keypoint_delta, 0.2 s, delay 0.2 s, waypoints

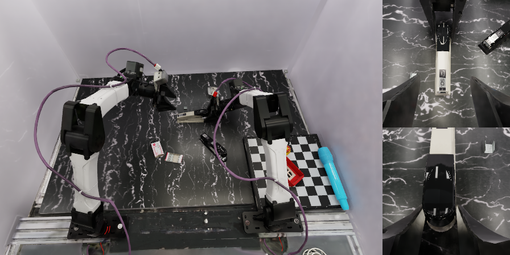R 48 815 591, -92 38 -3, -2 2 100, 36. L -88 694 585, 95 32 3, 4 -3 -100, 62. Camera 835, -2 84 55, 100 2 0

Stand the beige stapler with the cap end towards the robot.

R500461500499503536501501464 L500500499501501497499500506
